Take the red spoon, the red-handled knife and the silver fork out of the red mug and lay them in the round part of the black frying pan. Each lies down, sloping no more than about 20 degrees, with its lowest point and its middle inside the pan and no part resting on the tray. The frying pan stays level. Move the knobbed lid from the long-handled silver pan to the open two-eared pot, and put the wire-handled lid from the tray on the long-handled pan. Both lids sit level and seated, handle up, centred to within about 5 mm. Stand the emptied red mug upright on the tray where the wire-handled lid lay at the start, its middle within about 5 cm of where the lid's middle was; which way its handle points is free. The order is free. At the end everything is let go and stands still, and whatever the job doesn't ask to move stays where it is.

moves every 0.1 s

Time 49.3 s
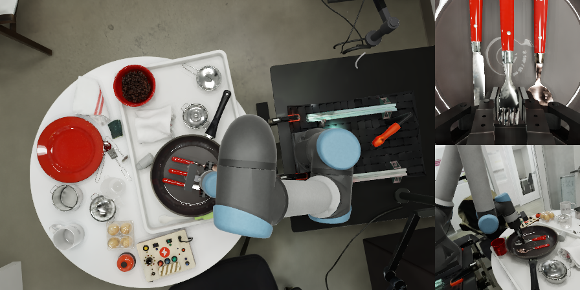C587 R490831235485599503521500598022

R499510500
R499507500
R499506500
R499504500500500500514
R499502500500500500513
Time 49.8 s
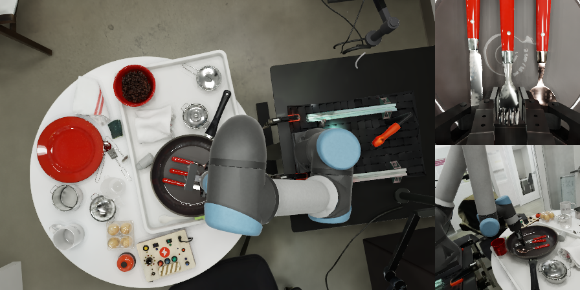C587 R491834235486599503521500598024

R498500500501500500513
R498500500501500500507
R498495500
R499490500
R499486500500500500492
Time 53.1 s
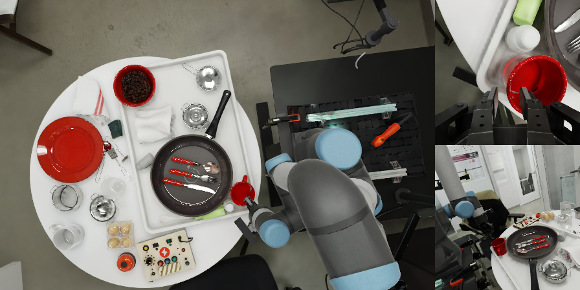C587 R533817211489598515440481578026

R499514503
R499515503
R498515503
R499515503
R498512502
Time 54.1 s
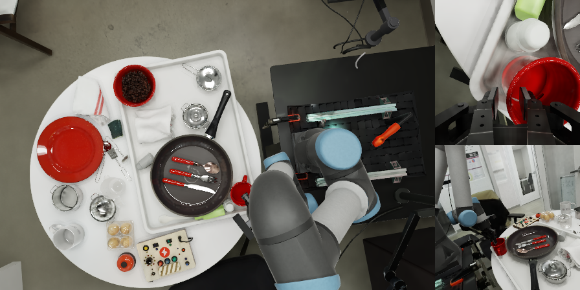C587 R533826213489598515440481578018

R499499500500500500475
R499498500500500500490
R499498500500500500493
R499497500500500500493
R499492500500500500493
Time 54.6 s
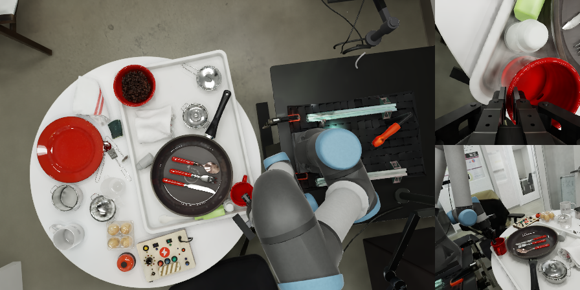C587 R532825213489598515440481578007

R499487500
R499484500
R500484500
R500484500
R500484501
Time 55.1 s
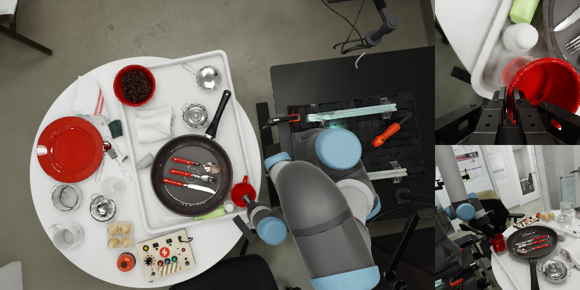C587 R532818213489598515440481577007

R500484500
R500484500
R500484500
R499484500
R499484500
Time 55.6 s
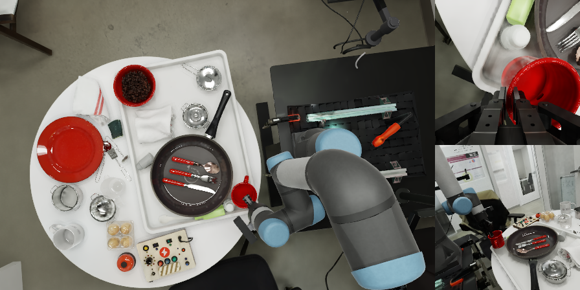C587 R533811213489598515440481577007

R499483500
R499483500
R498483499
R498490499
R498495499
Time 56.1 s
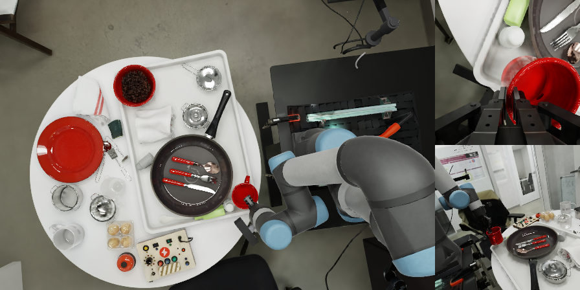C587 R533805213489598515440481577007

R498499499
hold
hold
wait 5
R494500501499502500493
R478500505499507500493
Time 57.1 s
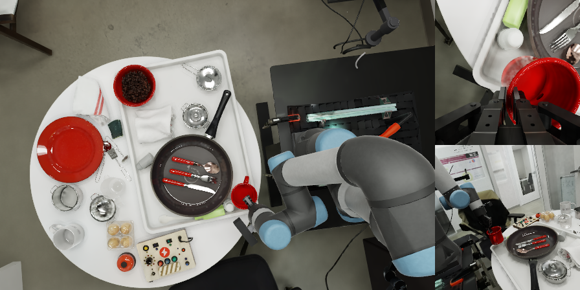C587 R531805213489598515441482579007

R454500511500515500493
R430500522500522500493
R412501536500528500493
R400501555500533500493
R396502574500537499493
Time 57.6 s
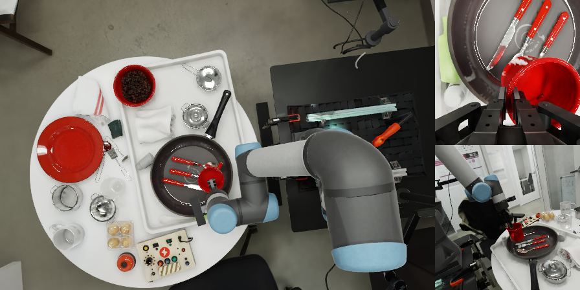C587 R495804229495598518476482595007

R399502595500539499493
R409503612500539499493
R423504623500538500493
R440505627500536500493
R458505621500532500493
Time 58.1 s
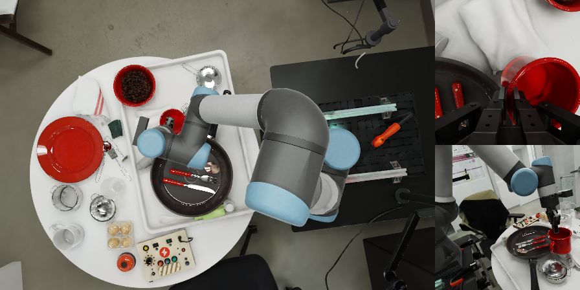C587 R459805281506598517534482592007

R473504608500527499493
R486504585500521499493
R494503554500513499493
R499503524500506500493
R501502506
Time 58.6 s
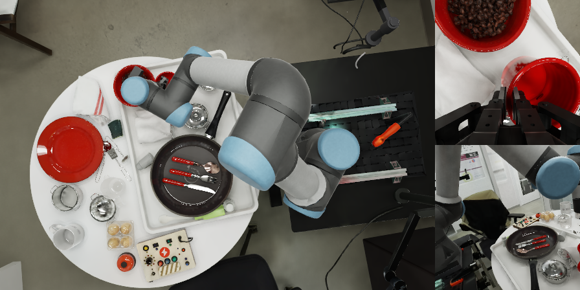C587 R454806310510598516555481581007

R502502501
R502503500
R502503500
R502502500
hold
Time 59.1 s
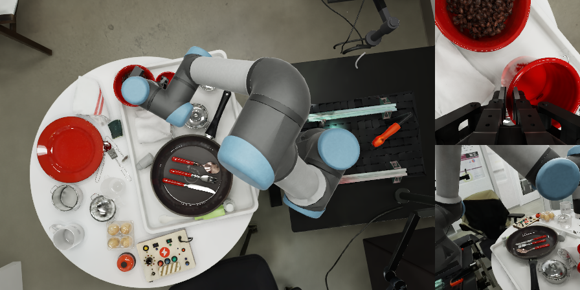C587 R454806310510598515556481581007

hold
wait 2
R500505500
R500511500
R500515500
R500515499
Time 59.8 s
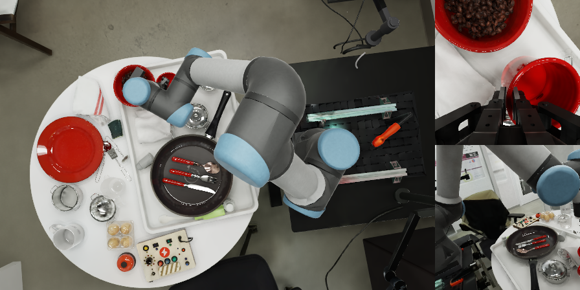C587 R454810310510598516556481581007

R500515499
R501516499
R501516499
R501516499
R500516500
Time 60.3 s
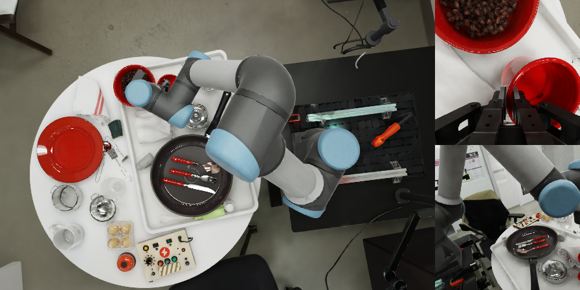C587 R454816310510598516556481581007

R500516500
R500516500
R500515500
R500510500
R499508500
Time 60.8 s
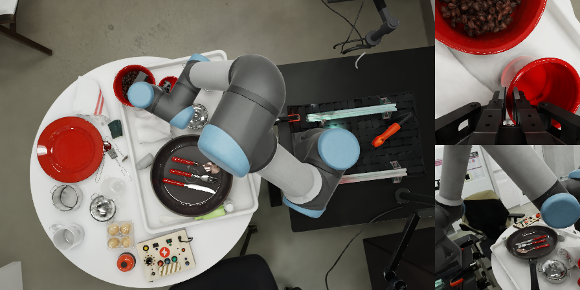C587 R454822310510598515556481581007

R499507500
R499508500
R499506500
R499504500500500500519
R499503500500500500519
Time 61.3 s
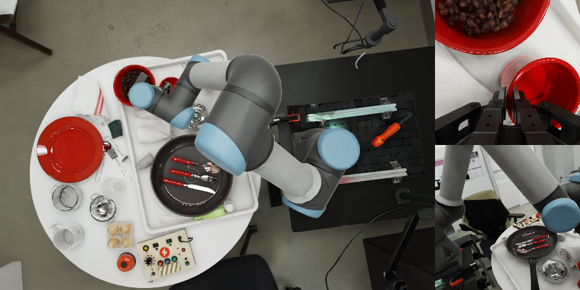C587 R454825310511598515556481581012

R499501500500500500519
R498501500500499500510
R498494499
R497488499
R497483498
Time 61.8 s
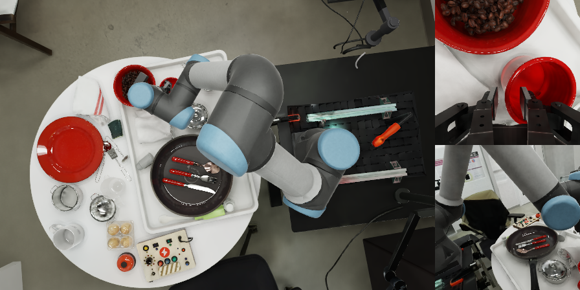C587 R454823310511598515555481581026

R497483497
R497483497500500500540
R497482497500500500540
R497488498500500500540
R497493498500500501540
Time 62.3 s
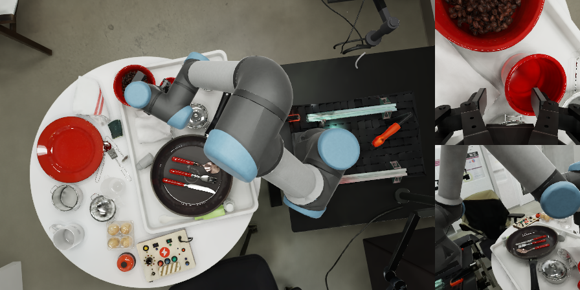C587 R454817309511598515555481581057

R498497499500500501534
R498498499500500500522
R499498500500500500510
hold
hold
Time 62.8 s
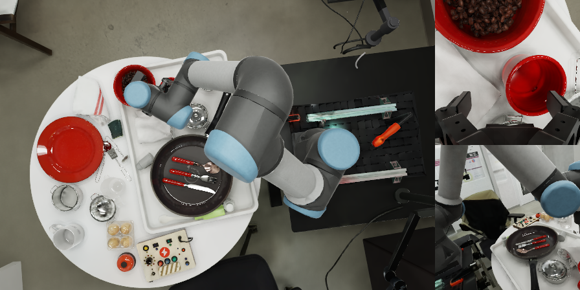C587 R453817309511598515555482581085

hold
hold
R503483499
R511448496
R521418492
R523425492
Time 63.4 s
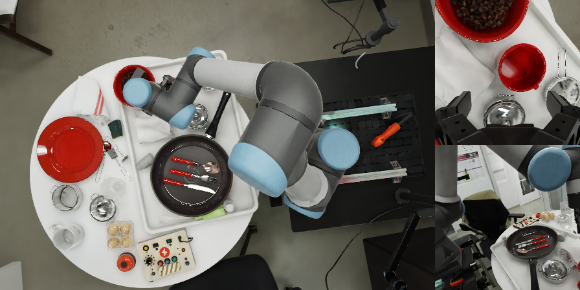C587 R458798307511598515555482581085

R515461495
R505491499
R502501501
R501501501
hold
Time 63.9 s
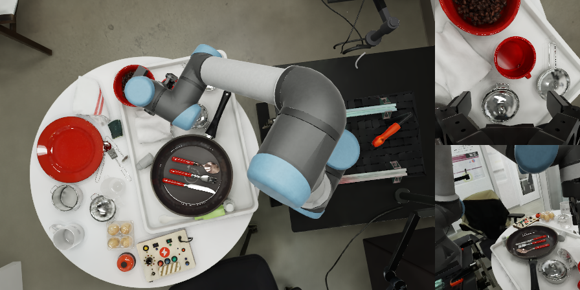C587 R460791306510598515555482581085

hold
hold
hold
hold
hold
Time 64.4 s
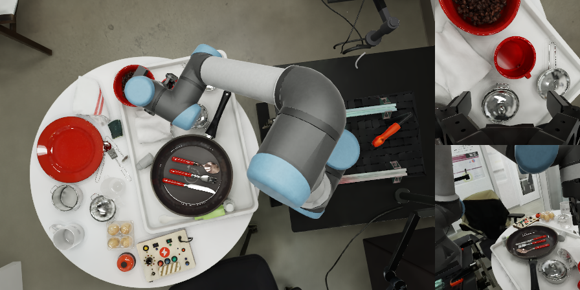C587 R460791306511598515555482581085

hold
hold
hold
hold
hold
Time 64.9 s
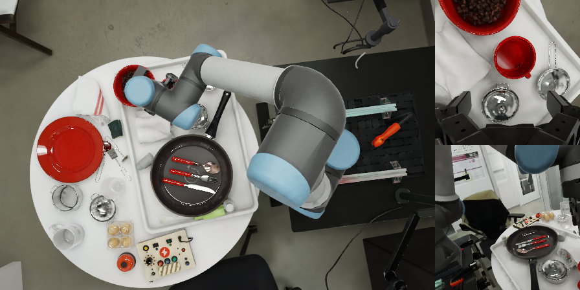C587 R460791306511598515555482581085

done
